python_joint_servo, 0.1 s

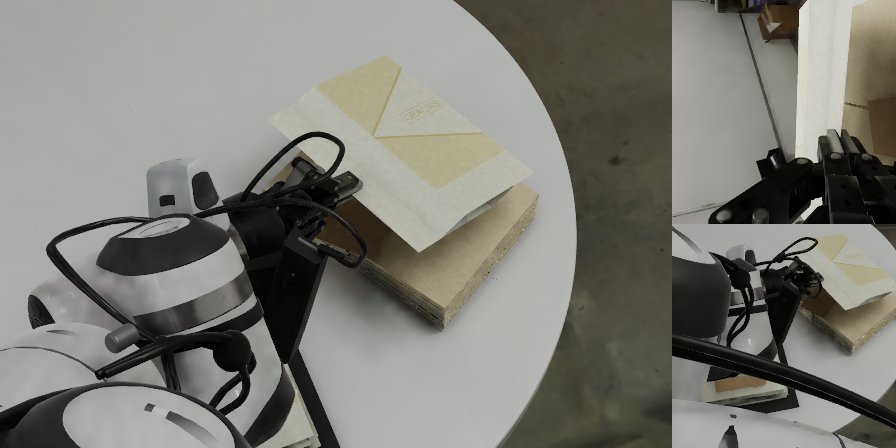R joints 78 72 -52 -110 -35 145 47, 609 99 152, 51 -79 -33, -18 28 -94, 4. Camera 1 217 1032, 54 -9 -84, -17 -98 0
arm.servo_j([1.367, 1.250, -0.908, -1.928, -0.609, 2.526, 0.820])
arm.gripper.move(0.004)

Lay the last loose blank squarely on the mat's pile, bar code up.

arm.servo_j([1.343, 1.226, -0.885, -1.904, -0.586, 2.470, 0.792])
arm.gripper.move(0.000)
